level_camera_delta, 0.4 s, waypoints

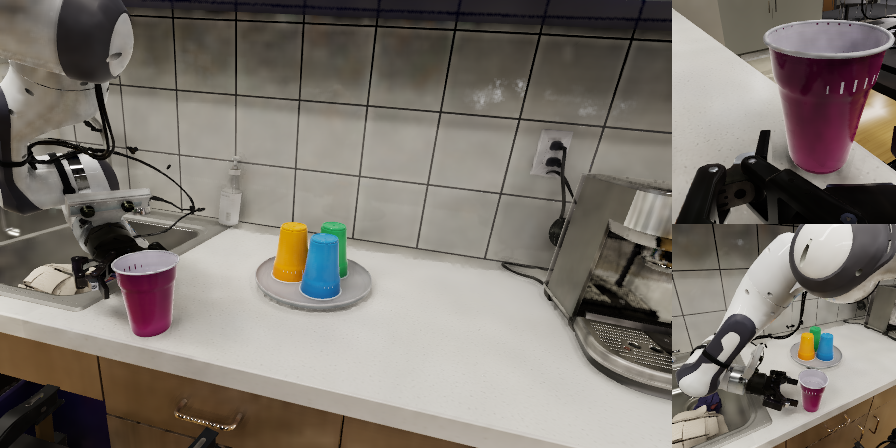R -307 293 499, 73 22 -65, -67 0 -75, 87. Camera 476, 3 29 96, 100 -9 0

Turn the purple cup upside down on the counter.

R535499470500499500500
